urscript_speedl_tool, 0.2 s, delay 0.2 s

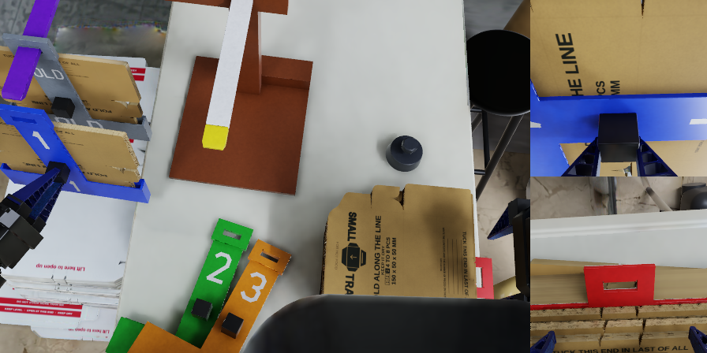R 334 757 145, -9 100 1, -11 0 -99, 95. L -319 751 285, 48 8 87, 2 -100 8, 26. Camera 891, 0 93 36, 100 0 0

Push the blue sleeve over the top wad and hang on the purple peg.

speedl(in_tool([0.000, 0.000, 0.000, 0.00, 0.00, 0.00]), a=5) # right
rq_move(21) # right
speedl(in_tool([0.025, -0.005, 0.003, -0.06, 0.01, 0.03]), a=5) # left
rq_move(233) # left
